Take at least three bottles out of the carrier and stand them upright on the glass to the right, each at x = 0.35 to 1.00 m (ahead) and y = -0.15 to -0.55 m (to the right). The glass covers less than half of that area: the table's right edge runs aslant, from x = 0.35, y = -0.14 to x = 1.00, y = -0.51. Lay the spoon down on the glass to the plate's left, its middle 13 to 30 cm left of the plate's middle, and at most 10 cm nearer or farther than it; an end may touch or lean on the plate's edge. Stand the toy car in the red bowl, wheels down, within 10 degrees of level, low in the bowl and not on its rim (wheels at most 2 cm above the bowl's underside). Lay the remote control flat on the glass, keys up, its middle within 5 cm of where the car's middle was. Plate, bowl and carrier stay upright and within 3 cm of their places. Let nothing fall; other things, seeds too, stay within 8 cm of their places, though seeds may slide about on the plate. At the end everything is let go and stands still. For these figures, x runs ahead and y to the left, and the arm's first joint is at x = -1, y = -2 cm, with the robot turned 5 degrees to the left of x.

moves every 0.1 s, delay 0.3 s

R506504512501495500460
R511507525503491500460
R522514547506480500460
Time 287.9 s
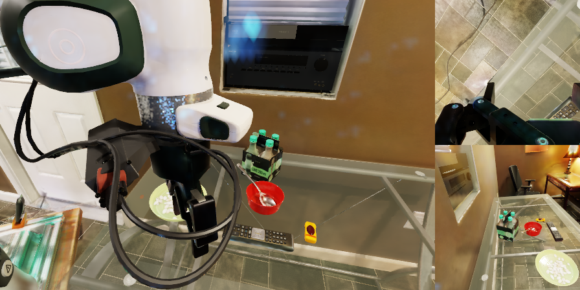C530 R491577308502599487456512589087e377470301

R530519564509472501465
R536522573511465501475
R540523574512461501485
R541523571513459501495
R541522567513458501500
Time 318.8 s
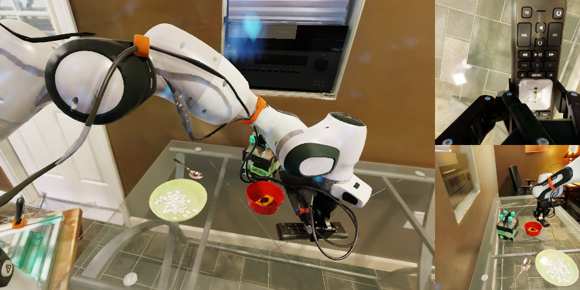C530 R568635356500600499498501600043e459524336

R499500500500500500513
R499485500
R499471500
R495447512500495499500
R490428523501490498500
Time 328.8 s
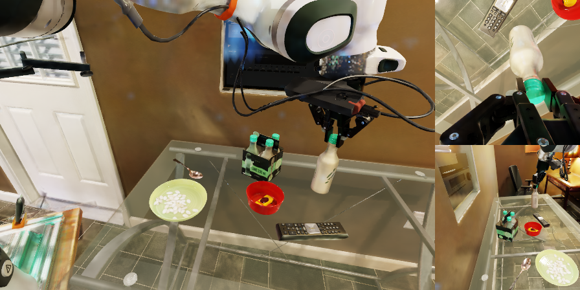C530 R573569366522597514444501583025e443494327

R527533436501507498490
R527534441500506498490
R524532455500504498490
R521530466500503498490
R516527482
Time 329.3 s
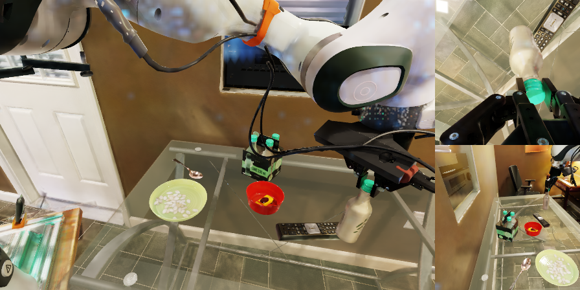C530 R582582338523597513452500587025e449498319

R512524492
R508518499
R506514502
R505509502
R505506502
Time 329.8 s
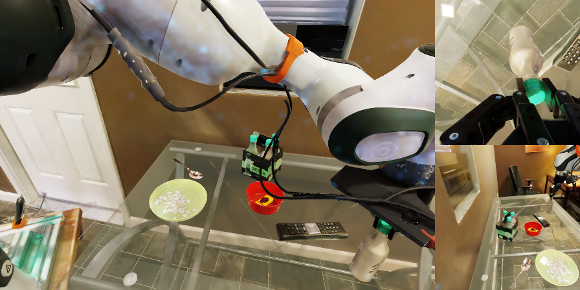C530 R586596326523597511454500589025e454505316

R504502501
R503500501
R503500501
R503500501
R503500501
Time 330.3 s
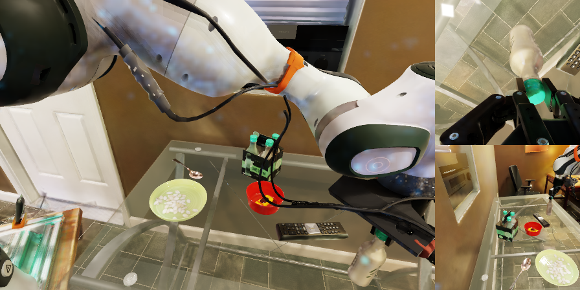C530 R587600326523597511454501589025e456507316

R503500501
R502500501
hold
hold
hold
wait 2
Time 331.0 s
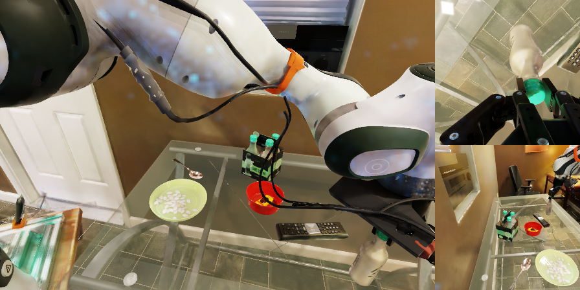C530 R588600326525596512455501589025e456507316

R499500500500500500518
R499499500500500500518
R499499500500500500518
R498500500500500501511
R497487500
R497474500
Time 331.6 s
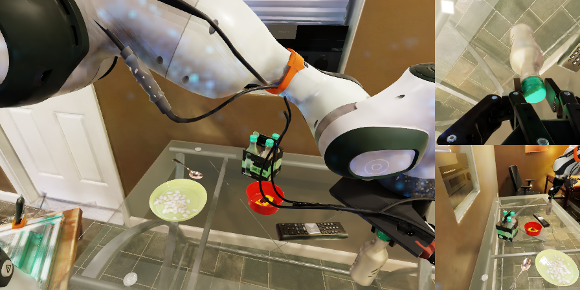C530 R588600326525596512455501589036e456507316

R494451507500498501500
R488434513499497502500
R476438534499495504500
R466449550498493504500
R459470563496492505500
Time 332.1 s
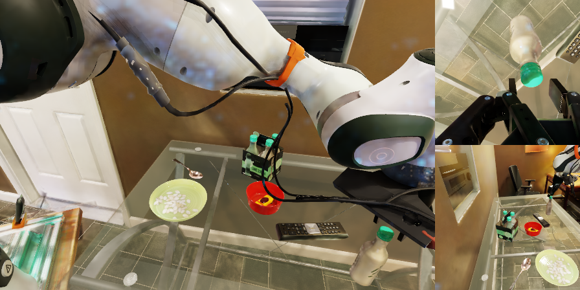C530 R590593328527595513454501589043e455506317

R454488568496492505500
R452497569495492505500
R452499566495492505500
R453497564495492504500
R455495563496492503500
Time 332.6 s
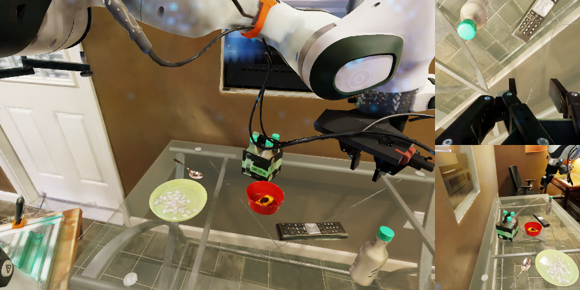C530 R581576352525595517444500583043e447497322

R456494562496492503500
R457493562495492503500
R457496562495493503500
R458498562495493503500
R460508560495494503500
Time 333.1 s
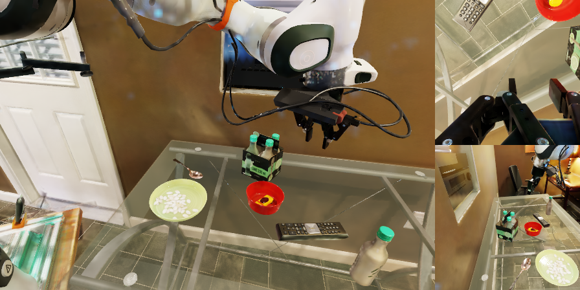C530 R567575383520596519432499574043e442494330

R463516558495494503500
R472533545495495502500
R481546533495496502500
R493551516495499501500
R501550505496501499500
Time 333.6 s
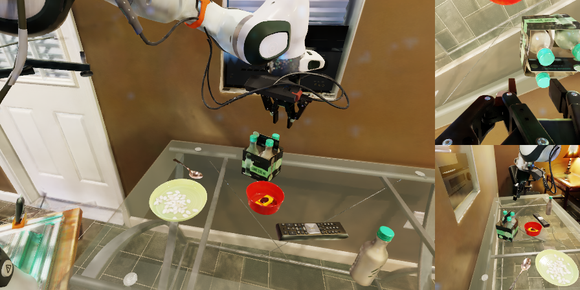C530 R551577411516597521424499564043e439495337

R505542498497502499500
R505534495497502499500
R504525494497502499500
R503520494497502499500
R503512494498502498500
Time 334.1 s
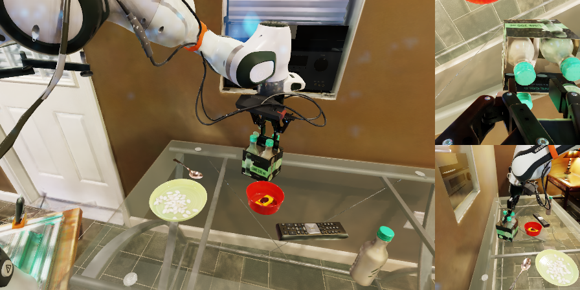C530 R547594419513597519421498561043e441500343

R503507494498502498500
R502504494498502499500
R501502494497502499500
R501502494497502499500
R501502494497502499500
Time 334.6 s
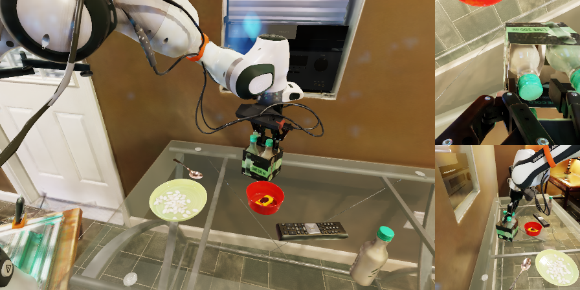C530 R547599419513597519421499562043e442502344

R501502496
R500501497
hold
hold
hold
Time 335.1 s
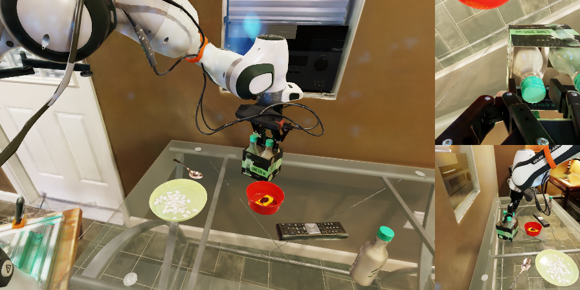C530 R547600418515597517422501563043e442502344

hold
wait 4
R500499500500499500460
R500499500500499500460
R500499500500499500460
R500499500500499500470
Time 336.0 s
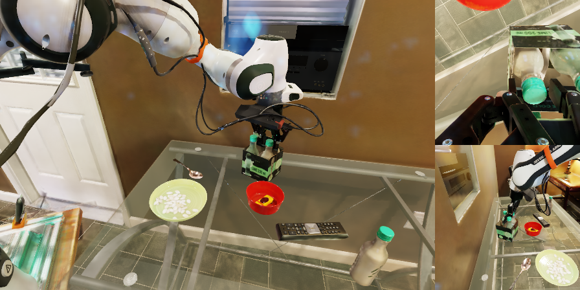C530 R547600418515598516422501563042e442502343

R500499500500499500474
R500499500500499500474
R498486498500499500474
R495473497
R495456497
R494443497
R494434497
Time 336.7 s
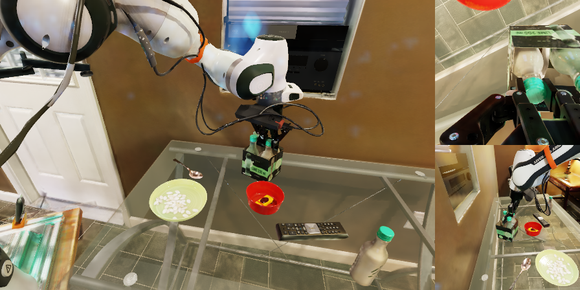C530 R547600418515598517422501563026e442502343

R495432497
R497431496
R498432496500501502490
R504442477500503502490
R509451458500505501490
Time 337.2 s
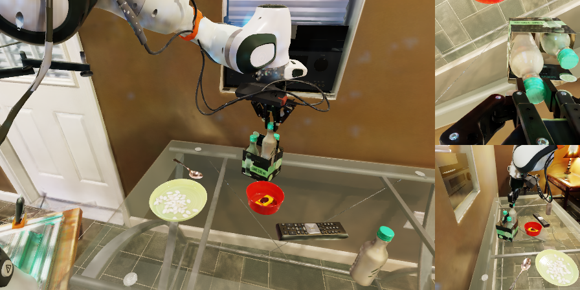C530 R547581418516597517422502562026e438496340

R513475438500507501490
R514495426499508502490
R512511420499508502490
R510517421500508502490
R511518424502508500490
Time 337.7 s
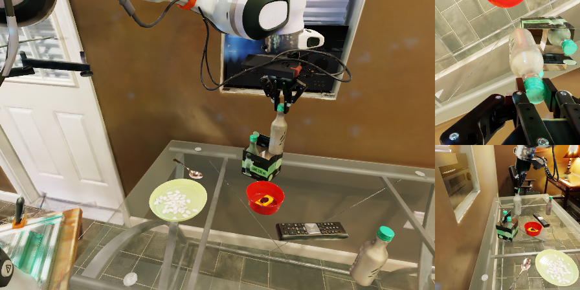C530 R551564405517597516425502566026e436491335

R511515427503509500490
R510513428504509499490
R511512428504509499490
R512512428504509499490
R513512428503509499490
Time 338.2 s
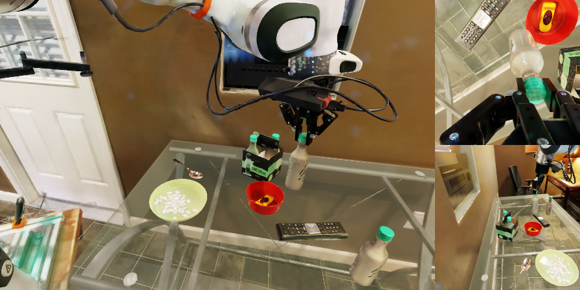C530 R557572376516598511432503573026e436488326

R514513429503508498490
R516514431503508498490
R516518437504507498490
R517522442504506498490
R517526456503505498490
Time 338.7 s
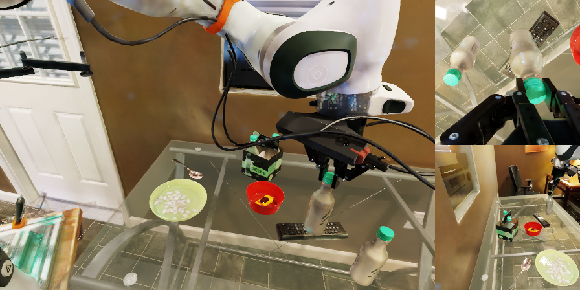C530 R563581343517598509442502582026e437487318

R516528468503503498490
R514527484502502498490
R512525496502501498490
R511519502502501498490
R510515505503500498490
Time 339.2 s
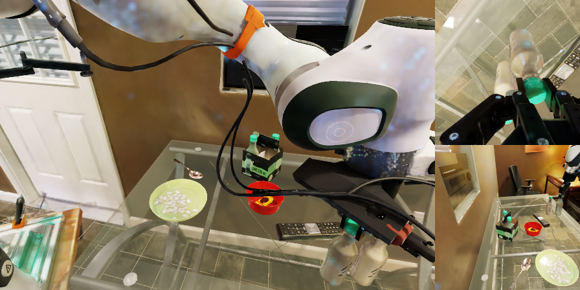C530 R566591321517598509448501585026e441489313

R509511505503500497490
R509508505503500497490
R508503505503501497490
R508500505503501498490
R507499505502501498490
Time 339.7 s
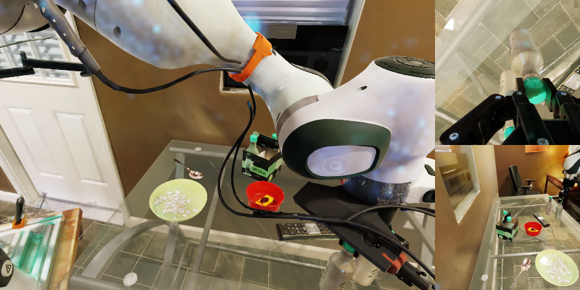C530 R567599319517598509448501585026e444492313

R507499505502500498490
R507499505502500498490
R507499504502500498490
R506499504
R505499503
R504499502
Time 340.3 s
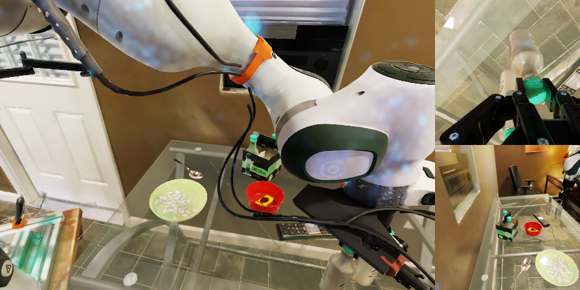C530 R567600320518598509448501585026e445493313

R503499500
R503499499
R502499498
R502499498
hold
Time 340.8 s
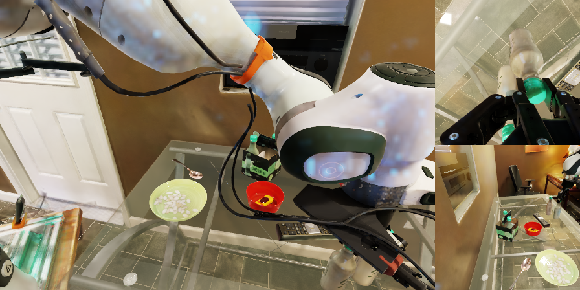C530 R568600321519598511448501585026e445493313

hold
hold
hold
hold
hold
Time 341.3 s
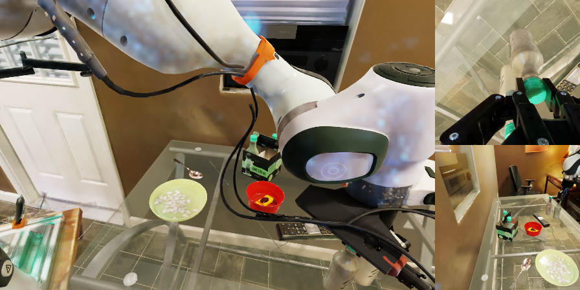C530 R569600320520597511448501585026e445493313

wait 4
R498500500500500501517
R498499500500500501517
R498499500500500501517
R498500500500500501511
R497487500
R496474500
R493450510500499500500
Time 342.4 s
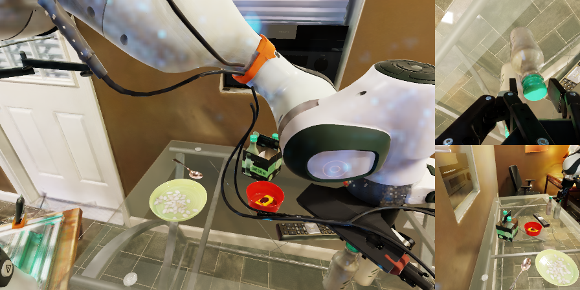C530 R570599320520597511448501585042e445493313

R489432520500498500500
R480439543500496500500
R473455561499496501500
R467477574498495501500
R465494580497495501500
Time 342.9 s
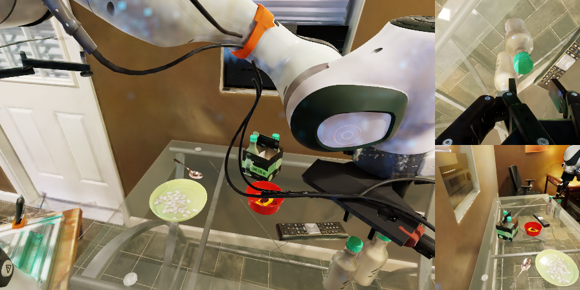C530 R569586325520597513446500584043e442490314

R463501580497494501500
R464502578497494500500
R466499576497494499500
R468497575497494499500
R469496576498494498500
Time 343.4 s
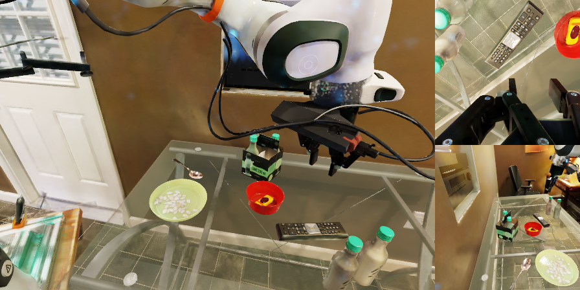C530 R560576356517597516438498578043e434485320

R470496576498494498500
R472496577498494498500
R475496578498494498500
R477505578498494498500
R480515578497495499500
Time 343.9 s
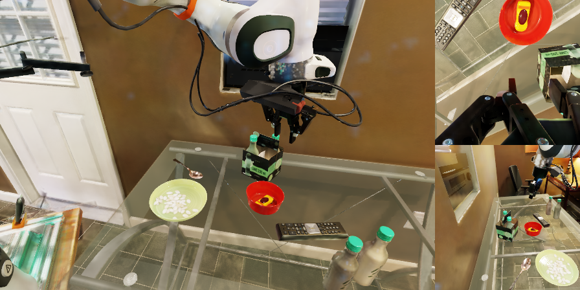C530 R547575389514597517430498571043e431485328

R485534568497496499500
R490549558497497499500
R499556538
R507556523
R511547511500501497500
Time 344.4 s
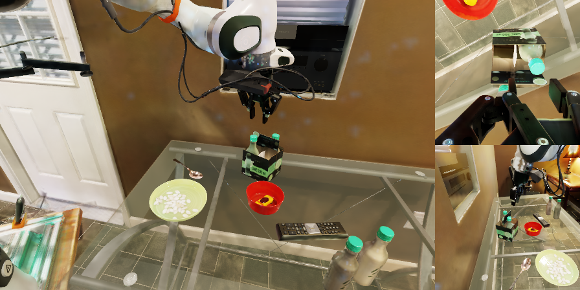C530 R534577418513598518423498564043e431488337

R512538505501501496500
R510528504501501496500
R508522503501501496500
R507514502500501497500
R506509501500501497500
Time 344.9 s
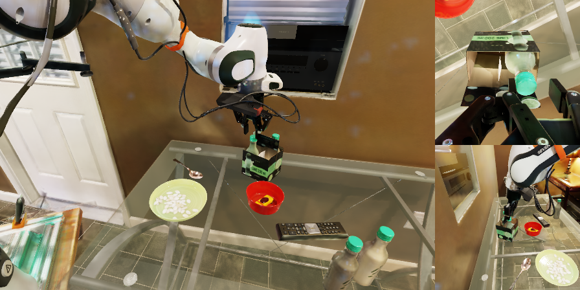C530 R533595426511598516422499562043e436496343

R505505501500501497500
R506503501501501497500
R506503501501501497500
R506503501501501497500
R504504501
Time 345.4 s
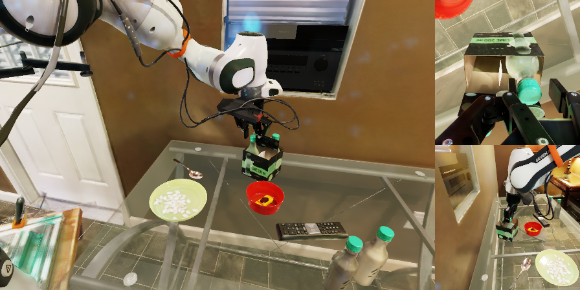C530 R533599426511598516422499563043e437497344

R501504501
R499503501
R498501500
hold
hold
